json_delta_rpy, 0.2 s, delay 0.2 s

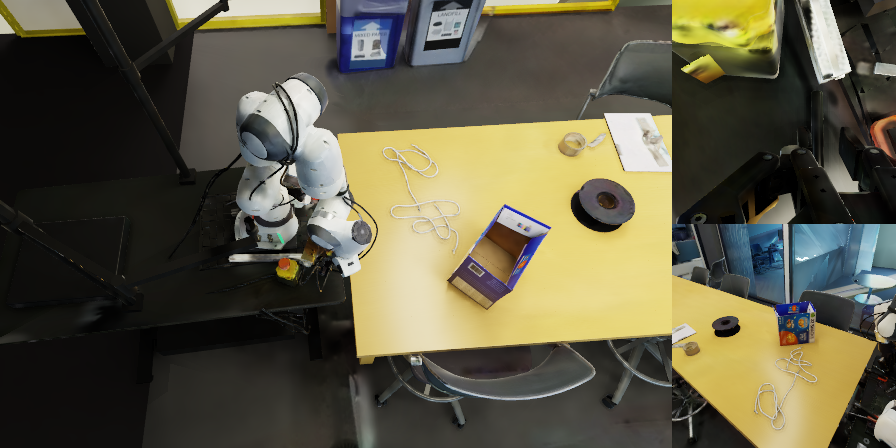R 134 -142 71, -37 14 -92, 35 94 0, 24. Camera 148 -702 1449, 4 45 -89, 100 -8 0

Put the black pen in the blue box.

{"arm": {"position": {"x": 0.4, "y": 0.2, "z": -2.3}}}
